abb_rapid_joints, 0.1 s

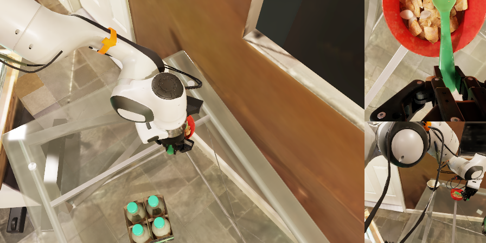R joints -11 47 -6 -82 5 130 98, 699 -196 54, 0 0 -100, 91 -42 0, 22. Camera 708 -571 971, 3 45 -89, 100 -6 0
MoveAbsJ [-10.5,47.1,-6.4,-82.3,4.6,129.7,97.7], vmax, fine, tool0;
g_MoveTo 21.7;

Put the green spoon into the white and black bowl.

MoveAbsJ [-10.3,46.6,-6.4,-83.3,4.6,130.2,97.4], vmax, fine, tool0;
g_MoveTo 0.0;
